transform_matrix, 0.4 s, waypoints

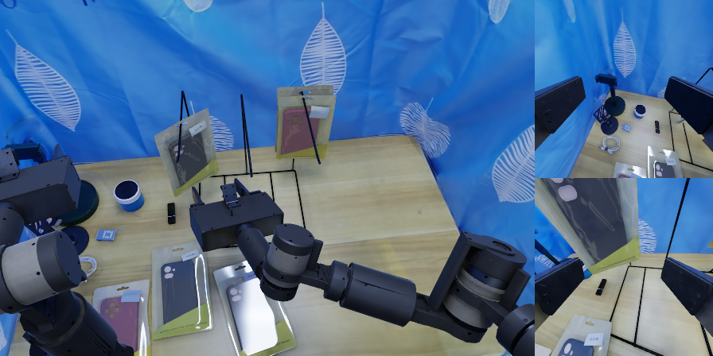R 554 104 162, 83 40 -38, 35 -91 -20, 85. L 475 376 364, 86 31 -42, 34 -94 1, 86. Camera 78 4 867, 58 -1 -81, -1 -100 0
right matrix: 0.425 0.353 0.834 0.554 -0.031 -0.915 0.403 0.104 0.905 -0.197 -0.377 0.162; gripper: 0.085
left matrix: 0.391 0.340 0.855 0.475 0.149 -0.940 0.306 0.376 0.908 0.008 -0.418 0.364; gripper: 0.086

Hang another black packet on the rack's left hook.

right matrix: 0.735 0.261 0.626 0.466 0.107 -0.956 0.272 0.078 0.670 -0.133 -0.731 0.096; gripper: 0.086
left matrix: 0.391 0.340 0.855 0.475 0.149 -0.940 0.305 0.375 0.908 0.008 -0.418 0.364
